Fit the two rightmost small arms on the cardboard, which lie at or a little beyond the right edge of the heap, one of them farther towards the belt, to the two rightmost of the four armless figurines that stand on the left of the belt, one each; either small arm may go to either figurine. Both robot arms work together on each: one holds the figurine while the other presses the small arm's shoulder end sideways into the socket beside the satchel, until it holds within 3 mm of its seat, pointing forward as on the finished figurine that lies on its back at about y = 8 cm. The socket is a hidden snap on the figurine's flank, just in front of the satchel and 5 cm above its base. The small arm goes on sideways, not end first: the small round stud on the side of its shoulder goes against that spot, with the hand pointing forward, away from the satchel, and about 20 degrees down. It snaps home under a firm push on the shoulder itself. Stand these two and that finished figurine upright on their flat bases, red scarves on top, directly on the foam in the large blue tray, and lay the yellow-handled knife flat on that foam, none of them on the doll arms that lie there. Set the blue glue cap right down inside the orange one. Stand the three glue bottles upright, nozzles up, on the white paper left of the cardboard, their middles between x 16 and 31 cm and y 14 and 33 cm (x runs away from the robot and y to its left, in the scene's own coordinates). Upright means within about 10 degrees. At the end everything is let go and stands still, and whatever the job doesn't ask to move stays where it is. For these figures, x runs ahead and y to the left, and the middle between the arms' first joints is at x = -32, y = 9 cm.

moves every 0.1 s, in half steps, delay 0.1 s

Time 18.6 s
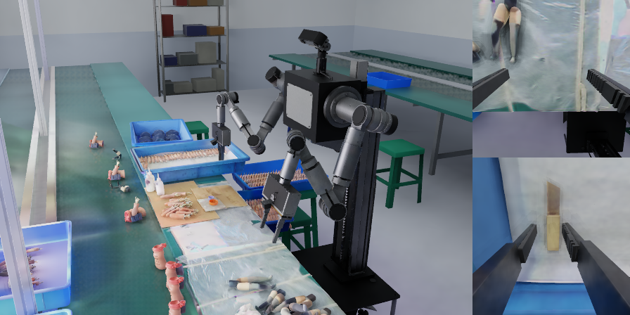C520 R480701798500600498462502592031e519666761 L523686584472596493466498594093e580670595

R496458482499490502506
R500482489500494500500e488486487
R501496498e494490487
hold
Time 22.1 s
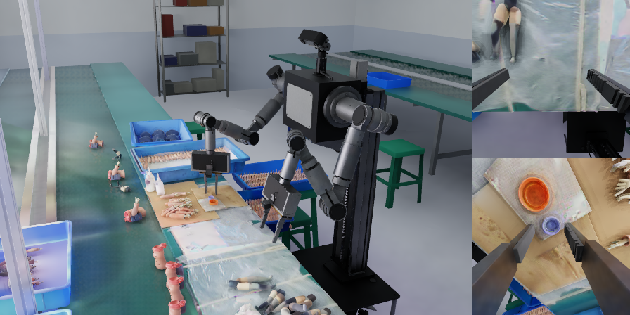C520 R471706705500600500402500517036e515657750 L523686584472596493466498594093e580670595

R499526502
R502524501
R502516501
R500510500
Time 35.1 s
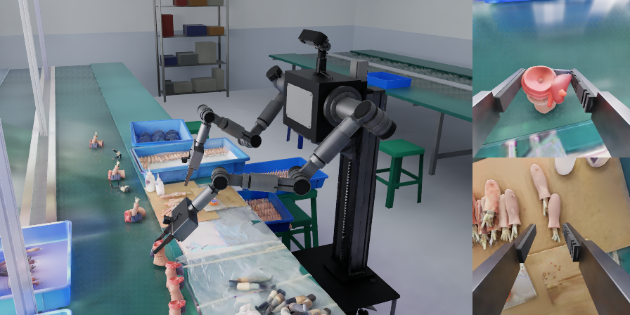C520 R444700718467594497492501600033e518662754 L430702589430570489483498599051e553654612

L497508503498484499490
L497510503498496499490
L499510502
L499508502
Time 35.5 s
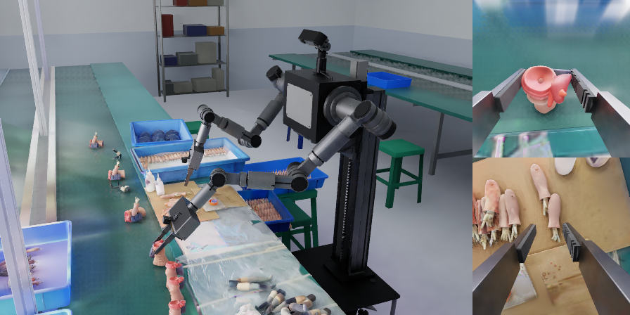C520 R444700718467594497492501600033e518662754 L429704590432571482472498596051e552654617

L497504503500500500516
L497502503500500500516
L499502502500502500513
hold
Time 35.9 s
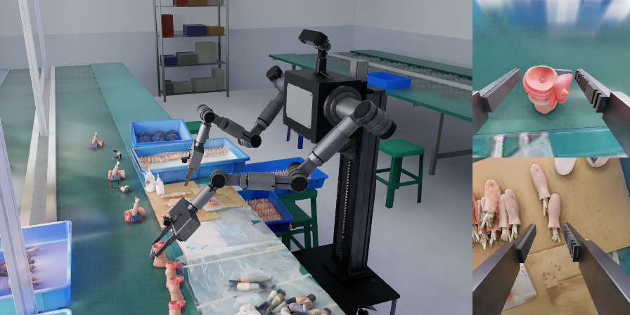C520 R444700718467594497492501600033e518662754 L429704590432570481472498596065e552654618

hold
hold
hold
L509490503
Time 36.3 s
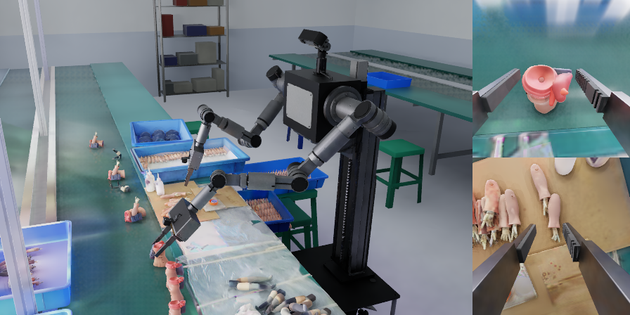C520 R444700718467594497492501600033e518662754 L429704590432570481472499596066e552654618

L519478507
L538466501500508500500
L555460496500516500500
L541478493500518500495
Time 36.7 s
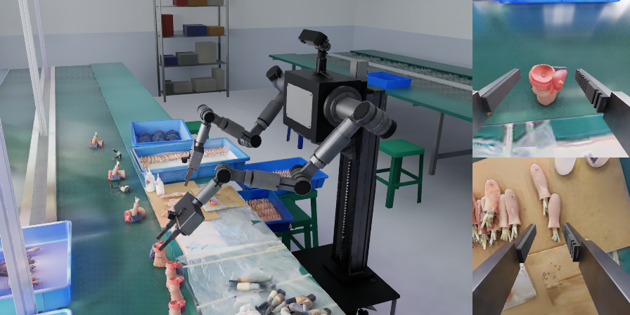C520 R444700718467594497492501600033e518662754 L435698590430570484477499597066e555658618

L521498495500518500495
L513502494500516500500
L508500495502510501500
L508500496502510501495
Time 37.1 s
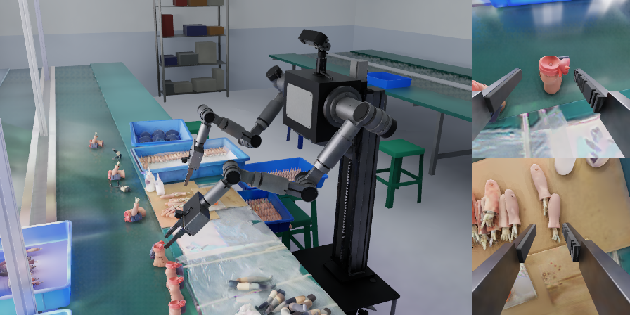C520 R444700718467594497492501600033e518662754 L439696589429570493489499599062e560661613

L510502497500512500495
L510502497500510500500
L508500496500510500500
L508500496500510500500
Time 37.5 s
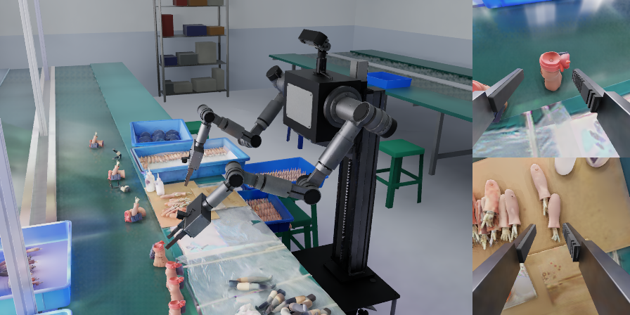C520 R444700718467594497492501600033e518662754 L441696588428570498496499600058e561662609

L505500498
L505500498500504500500
L505500498500506500500
L505500498500508500500
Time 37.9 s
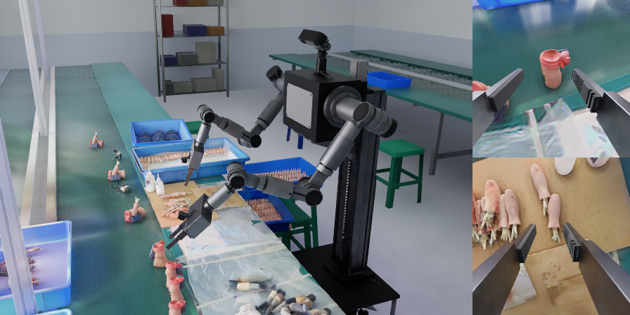C520 R444700718467594497492501600033e518662754 L442696588428570502501499600058e562662607

L505500498500506500500
L505500498500506500500
L504500499500506500500
L505500498502506501500
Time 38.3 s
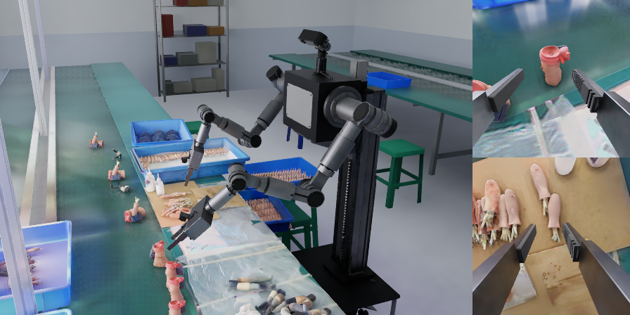C520 R444700718467594497492501600033e518662754 L444697588429570505506499600058e563662604

L505500498499506502500
L505500498499506502500
hold
L503500499500502500495
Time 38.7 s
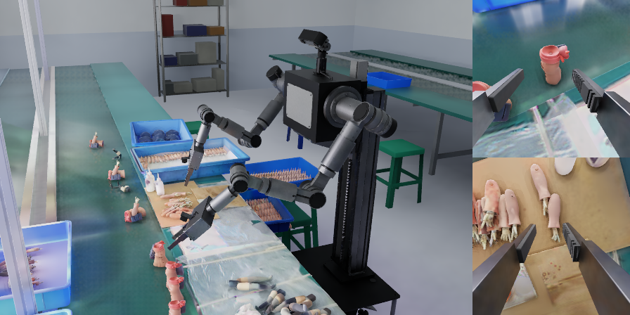C520 R444700718467594497492501600033e518662754 L445696587428569508510499599058e564662602

L503500499500504500495
L504500499500506500500
L504500499
hold
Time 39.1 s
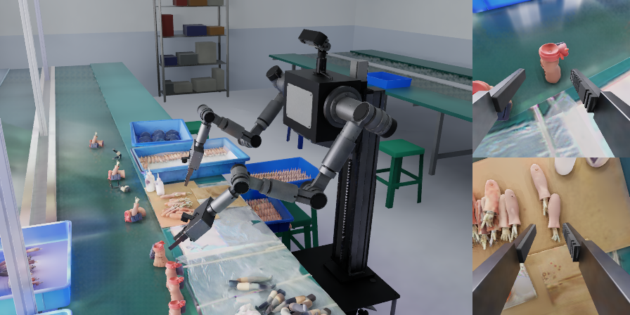C520 R444700718467594497492501600033e518662754 L445697587428569510513499599054e564662601

hold
hold
hold
R498504499500500500509 L497504501
R496508501502502501509 L493506502
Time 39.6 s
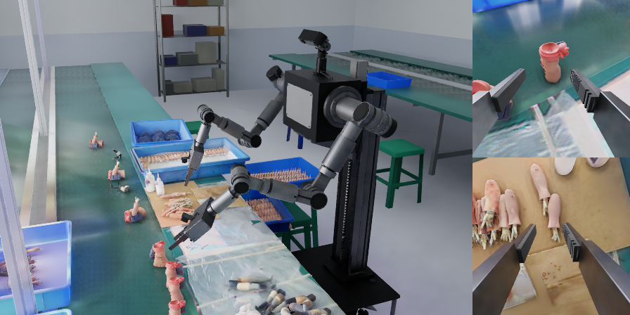C520 R443700718467594497492501600035e518662754 L445697587428569510513499599053e564662601

R492516504502502501505 L490512505498502499500
R490522505 L485516505
R488524504500502500500 L483520505
R488524504 L482520504497500501500
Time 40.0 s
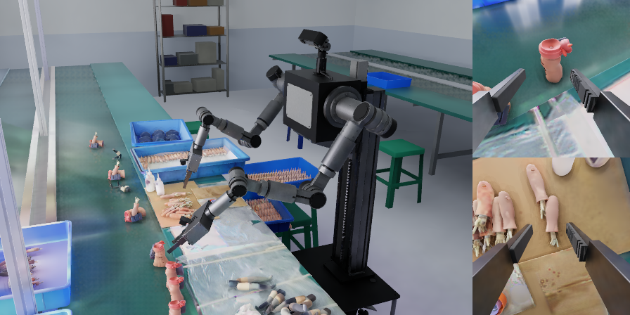C520 R441703718466594498493500600041e517662755 L444700587429570510514499599053e563662601

R490524505500504500500 L480518503
R490522503 L482516502
R491522501 L484514503
R493522502 L482516502
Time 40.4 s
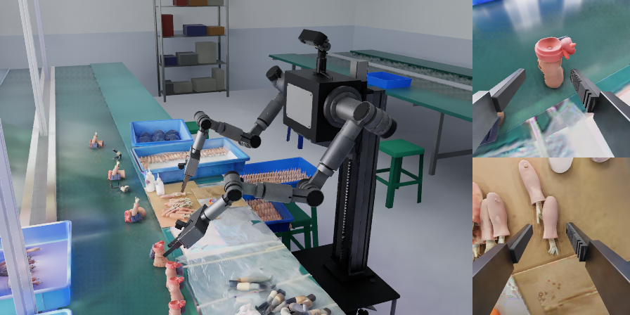C520 R439708719466594499495500600041e517663756 L440704588429569510514500599053e561660601

R496524501 L482516504
R498524499 L480514503
R500516500 L482516502
R500510500 L483514500
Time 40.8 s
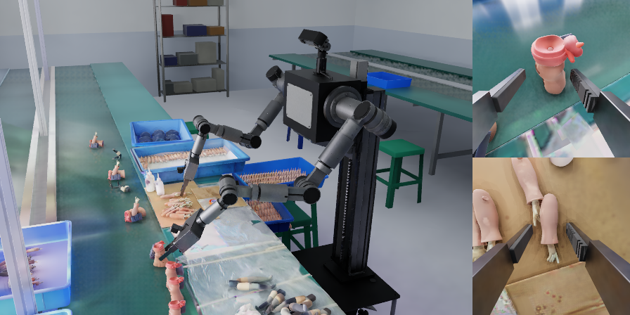C520 R438712719466594499495500600041e518664757 L436708588429570509514501599053e559658602

R500504500 L489508502
L493502502
R500500500500500500460 L497502501500500500460
R500500500500500500460 L498500499500500500460
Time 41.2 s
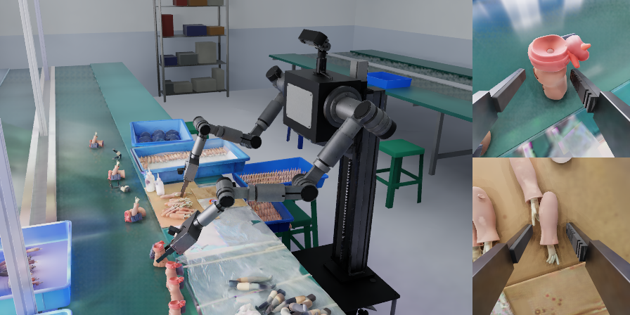C520 R438713719466594499495500600036e518664757 L434710588429570509514501599048e557656602

R500500500500500500470 L500500500500500500460
R500500500500500500482 L500500500500500500468
R500500500500500500482 L500500500500500500468
R500500500500500500482 L500500500500500500468
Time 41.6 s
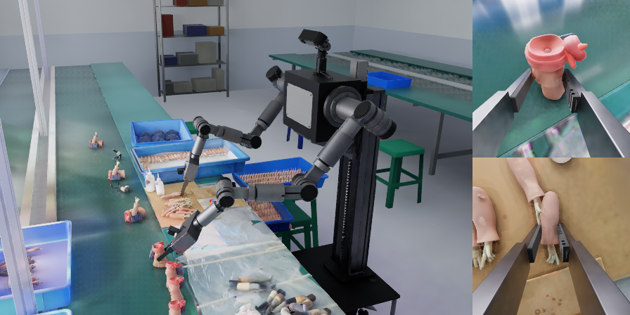C520 R438713719466594499495500600019e518664757 L434710588429570509514501599033e557656602

R500492500 L500492500
R500484500 L500484500
R500470500 L500468500
R501458498 L500458500
R513450481497488509490 L512456526502508501490
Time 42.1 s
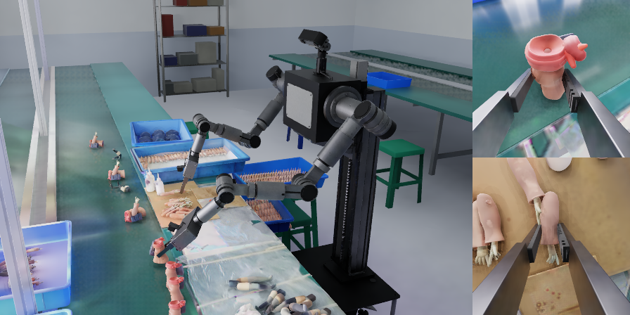C520 R438709720466594499496500600019e518664757 L434705589429570510514500599033e557656602

R526446465495474519490 L526456552502516501490
R533448457494470521490 L533458561504520501490
R531448456494470521490 L533460561504520501490
R533448457496470522490 L533460563504518501490
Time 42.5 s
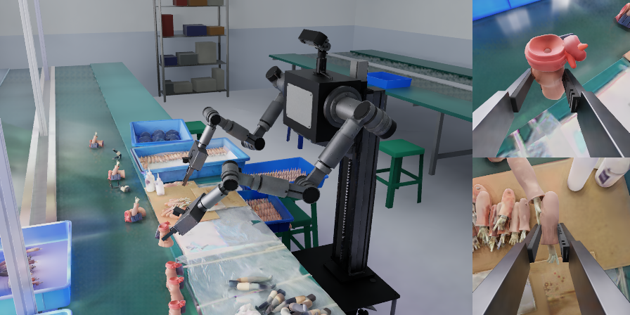C520 R442697713455589489479501598019e523666757 L439694599429568519525499597033e559658602

R532448458496472522490 L533460563504518501490
R530448458494472521490 L533458561504520501490
R530448458494470521490 L531458560504520501490
R532448458494470521490 L531458560503520503490
